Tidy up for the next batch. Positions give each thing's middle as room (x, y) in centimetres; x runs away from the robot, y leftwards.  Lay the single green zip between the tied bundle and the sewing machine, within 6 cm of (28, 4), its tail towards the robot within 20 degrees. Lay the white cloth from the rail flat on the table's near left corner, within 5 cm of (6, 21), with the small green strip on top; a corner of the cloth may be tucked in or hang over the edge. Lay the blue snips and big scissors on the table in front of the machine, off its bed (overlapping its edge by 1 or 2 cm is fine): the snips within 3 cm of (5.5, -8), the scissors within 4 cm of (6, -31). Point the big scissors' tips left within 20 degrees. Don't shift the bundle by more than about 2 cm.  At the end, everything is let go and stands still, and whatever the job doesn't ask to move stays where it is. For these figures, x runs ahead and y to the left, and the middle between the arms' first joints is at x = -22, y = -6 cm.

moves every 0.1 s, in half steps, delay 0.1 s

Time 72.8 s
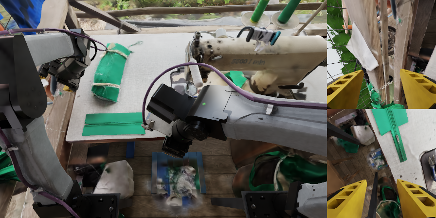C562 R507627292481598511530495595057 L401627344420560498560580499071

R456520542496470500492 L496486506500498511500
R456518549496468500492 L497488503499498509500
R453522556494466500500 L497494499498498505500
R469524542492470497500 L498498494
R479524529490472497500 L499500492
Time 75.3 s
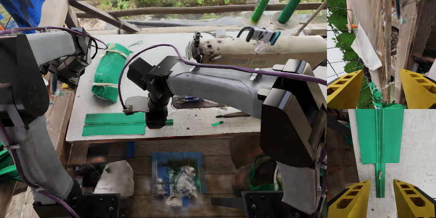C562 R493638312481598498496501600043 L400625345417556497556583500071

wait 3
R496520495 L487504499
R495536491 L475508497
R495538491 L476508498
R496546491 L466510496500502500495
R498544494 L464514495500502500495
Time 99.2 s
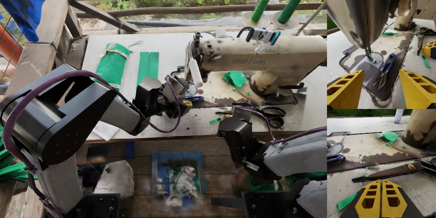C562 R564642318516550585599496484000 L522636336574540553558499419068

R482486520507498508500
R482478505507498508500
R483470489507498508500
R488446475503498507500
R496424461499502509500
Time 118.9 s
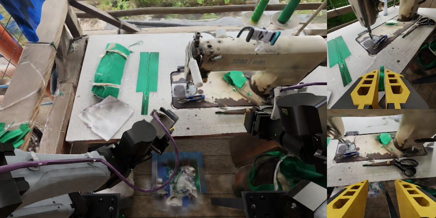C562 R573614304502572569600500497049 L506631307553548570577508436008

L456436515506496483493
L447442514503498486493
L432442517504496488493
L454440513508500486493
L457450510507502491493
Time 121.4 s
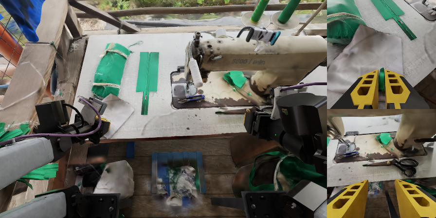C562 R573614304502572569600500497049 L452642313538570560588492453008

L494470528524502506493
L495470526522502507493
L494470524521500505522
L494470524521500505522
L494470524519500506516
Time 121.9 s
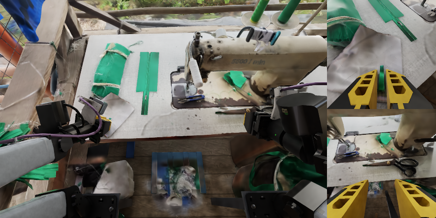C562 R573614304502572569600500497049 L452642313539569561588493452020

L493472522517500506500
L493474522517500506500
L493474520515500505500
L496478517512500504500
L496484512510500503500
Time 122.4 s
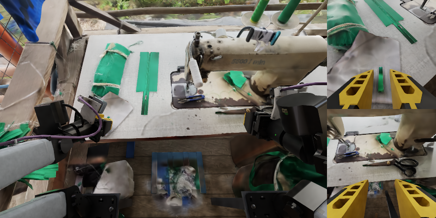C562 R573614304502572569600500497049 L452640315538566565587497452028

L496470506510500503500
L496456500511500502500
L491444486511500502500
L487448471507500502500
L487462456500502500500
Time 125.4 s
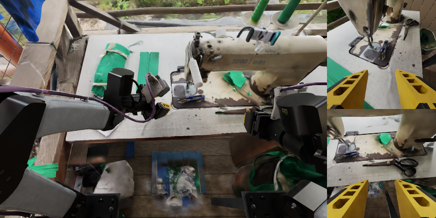C562 R573614304502572569600500497049 L507630328578550538544500410053

L573520511499524492500
L561514509502522493500
L554510507502520493500
L549512505500520494500
L544516503498518494500
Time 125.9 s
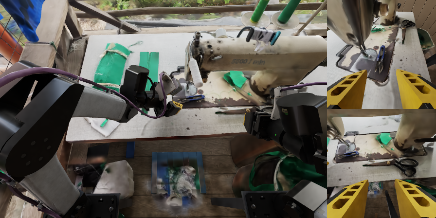C562 R573614304502572569600500497049 L517634331582547531535500406056

L540514500498516494500
L538514498498516494500
L533512496497514497500
L531512497497512497508
L533514496497514497508
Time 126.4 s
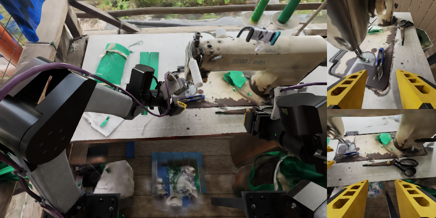C562 R573614304502572569600500497049 L521635332584546528531501405058

L533518496495514498500
L528518496495512498500
L521514494495510498500
L518514491495510498500
L518514491495508498500
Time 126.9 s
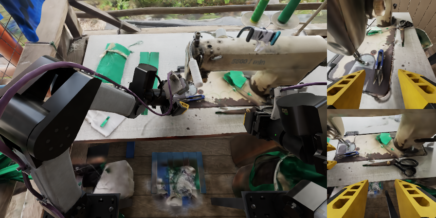C562 R573614304502572569600500497049 L523635333585546526529502404063

L518514491493508498500
L519514493492508497500
L515510494495508498500
L509506495495504498500
L503500497
hold
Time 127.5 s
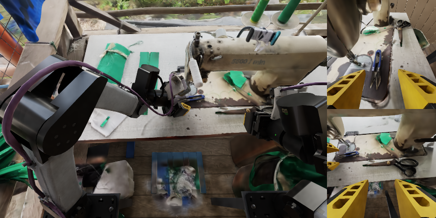C562 R573614304502572569600500497049 L525637332586546522525499403063

hold
hold
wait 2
L504512500498502501500
L507522502
L516530502499506503500
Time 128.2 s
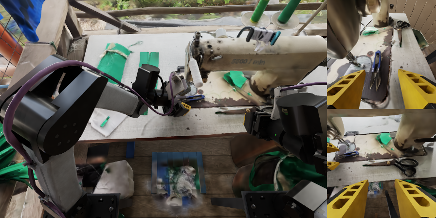C562 R573614304502572569600500497049 L526637332587545521525499403063

L522530500500506504500
L530518506501506504500
L533510507
L528512506
L519518504
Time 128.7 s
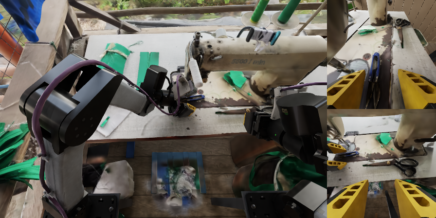C562 R573614304502572569600500497049 L532641333587545518521499402063

L507522502498496505500
L500520504498494505500
L494514502500494504500
L494510500501494504500
L493510492501492504496
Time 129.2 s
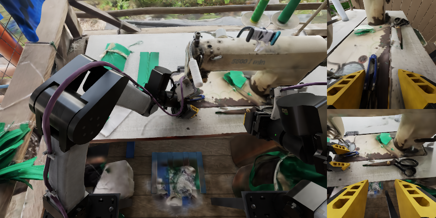C562 R573614304502572569600500497049 L534642332588546516519498402063

L490510485501490504500
L487510477501488504494
L485506478501486504500
L483504479500486504500
L481504479498486505500
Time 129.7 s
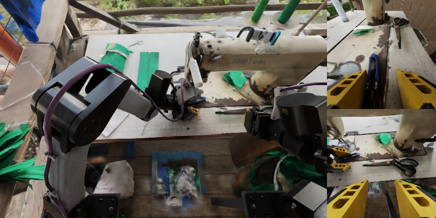C562 R573614304502572569600500497049 L534643330588545518521500402057

L481504477496486506500
L481502477496486506500
L481502477496486506500
L480502482496488506500
L482502487496488506500
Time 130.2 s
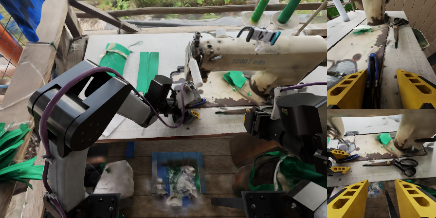C562 R573614304502572569600500497049 L534643327587544521524500403057

L482502492496490506500
L482502492496490506500
L482504492497492508500
L482504492498492507500
L485504493498492505500
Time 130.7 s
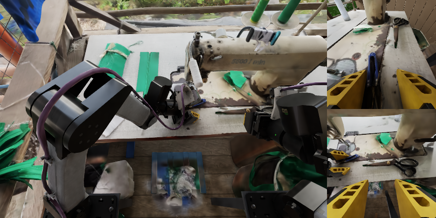C562 R573614304502572569600500497049 L534643326586545523526499403057

L489502498498494505500
L494502500
L496502501
hold
hold
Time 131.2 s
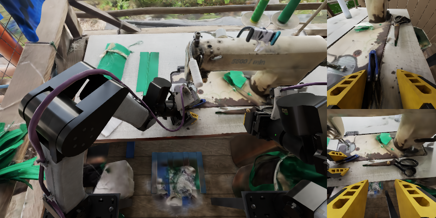C562 R573614304502572569600500497049 L532643326585547525528499404057

hold
L500498506500496500495
L501494515500490500495
L509492522500486500492
L515490528500484500494
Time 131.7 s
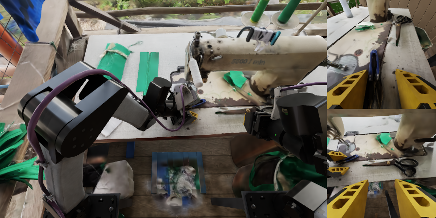C562 R573614304502572569600500497049 L532643326584548526531499405052

L515492528501486497500
L518494530501488497500
L520498529503488497500
L518506525503492497500
L517512521505496496500
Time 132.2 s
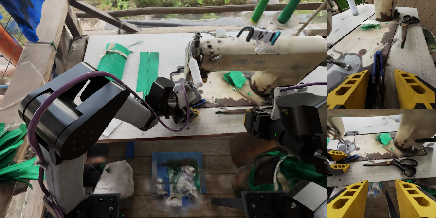C562 R573614304502572569600500497049 L533643328581549533538498408048

L516516520505498496500
L515520518505500496500
L515524516
L513526512
L512526510
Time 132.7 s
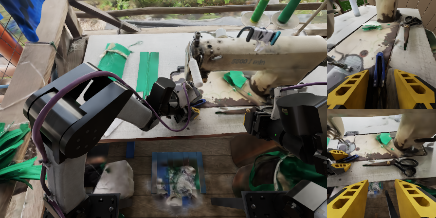C562 R573614304502572569600500497049 L534643330581548534540499408048

L510524509
L509526507500502500460
L509526507500500500460
L511526506499502498474
L507526502498502501480
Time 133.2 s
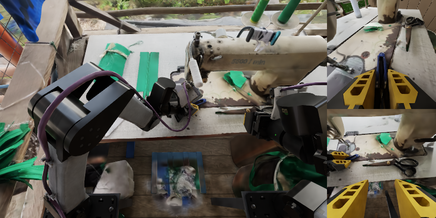C562 R573614304502572569600500497049 L534643331581546536540501408021

L500526496496502501480
L497526493495502504480
L497526493495502504490
L497526493493502505490
L497526493493502505490
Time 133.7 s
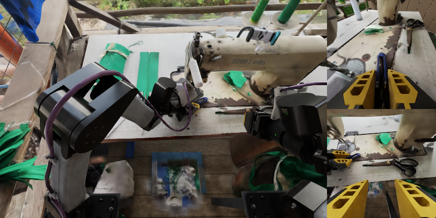C562 R573614304502572569600500497049 L535643332582544537540501408021

L497526493493502505490
L496526491493502505490
L496526491493502505490
L496526491493502505490
L496526491493502505490
L494510489495502504490
L492494490497502503490
L487480483498500501490
L481466477497500499490
L467462457497494499490
L458458445499490498490
L453458439503486497490
L454460441509482495490
L457464448510482492490
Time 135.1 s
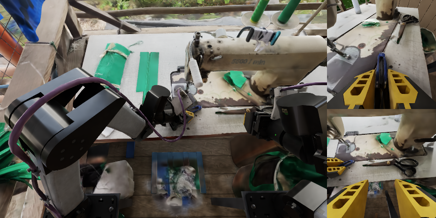C562 R573614304502572569600500497049 L528643321579549537544497410021

L460468457512480491490
L476476481512484491490
L489484498512490491490
L495488508510494492490
L497494508510496492490
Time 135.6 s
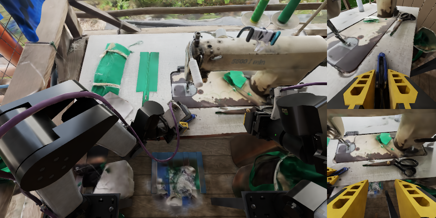C562 R573614304502572569600500497049 L522643313576548543550498413021

L496496506509496495490
L495496504507496495490
L493498503505496496490
L492498501
L491498499502496499519
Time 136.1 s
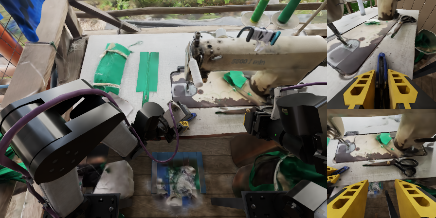C562 R573614304502572569600500497049 L523643315577545545550500414021

L491498499502498499519
L491498499502498499517
L494498500
L496498500
L496498501
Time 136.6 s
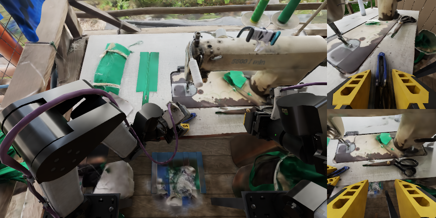C562 R573614304502572569600500497049 L522643314577544546551500414039

hold
hold
L499476498505500496500
L497452497508500493500
L486430492514500491500
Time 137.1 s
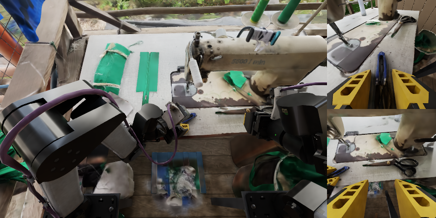C562 R573614304502572569600500497049 L521643313577545546551500414039

L481408490517500487500
L477398491520500484500
L474404493520500484500
L467424491509496495505
L464440490500490504505
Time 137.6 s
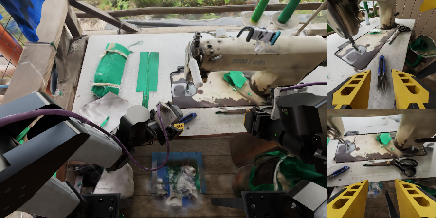C562 R573614304502572569600500497049 L516632310578538550553503415040

L456440485488484513507
L442448482478476521505
L429460476468472529507
L426466475463468533505
L424464475462468534507
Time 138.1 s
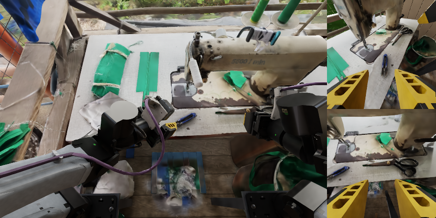C562 R573614304502572569600500497049 L506620306569547555562502422050

L420462470460466535505
L421464468463468533507
L425462466466470530505
L438468472474476523507
L453468477480482516505
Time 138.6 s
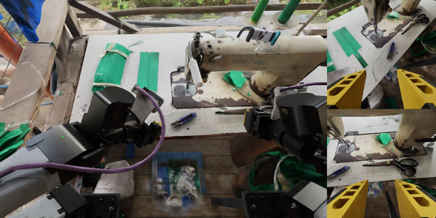C562 R573614304502572569600500497049 L494614302547570554576500435061

L471470485490488508500
L485466493499494503500
L496460500
L500454504507498495500
L503452507510498492500
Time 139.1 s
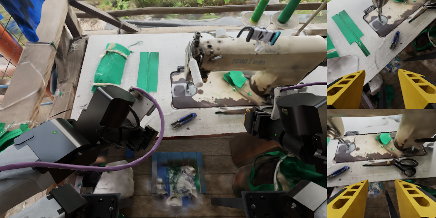C562 R573614304502572569600500497049 L489616299537579549579501439064

L506450511510498492500
L507456508510498492500
L504474505506500493500
L501492502
hold
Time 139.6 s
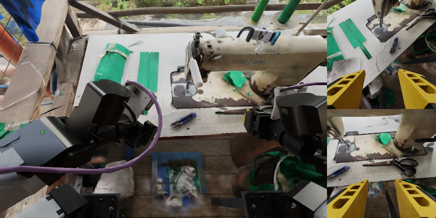C562 R573614304502572569600500497049 L489610300539575553580500440064

L501504497
L501504497
L501504497
hold
hold
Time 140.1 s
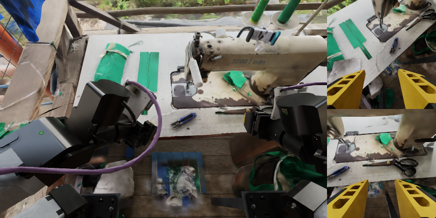C562 R573614304502572569600500497049 L489610300539575553580500440064

hold
hold
hold
hold
hold
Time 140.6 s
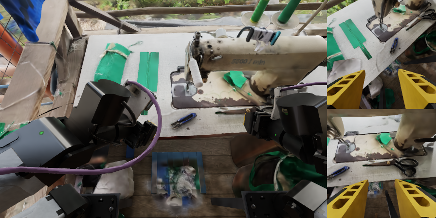C562 R573614304502572569600500497049 L489610300539575553580500440064

hold
hold
hold
hold
